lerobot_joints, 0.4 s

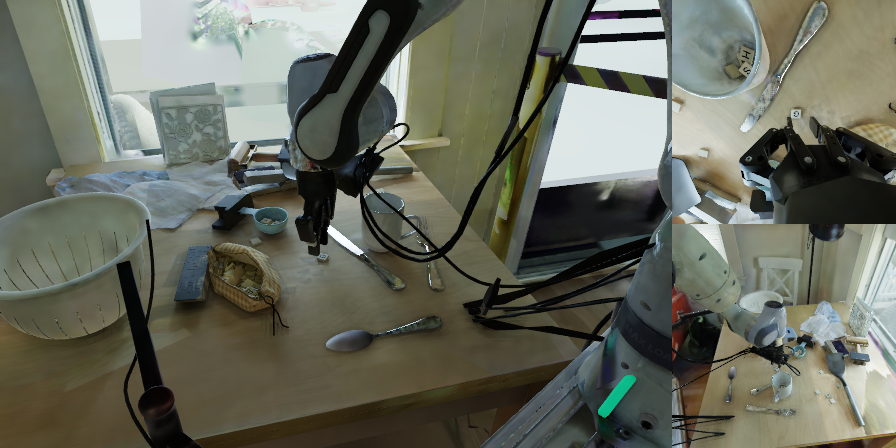R joints -2 30 11 -125 -12 153 -11, 536 102 36, -3 1 -100, -50 86 3, 37. Camera -61 539 558, 65 -53 -54, -63 -78 0
{"j1.pos": -1.5, "j2.pos": 30.0, "j3.pos": 10.6, "j4.pos": -125.0, "j5.pos": -11.8, "j6.pos": 152.9, "j7.pos": -11.0, "grip.pos": 42}

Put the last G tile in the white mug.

{"j1.pos": -0.4, "j2.pos": 31.4, "j3.pos": 8.6, "j4.pos": -126.8, "j5.pos": -13.9, "j6.pos": 157.6, "j7.pos": -9.6, "grip.pos": 43}
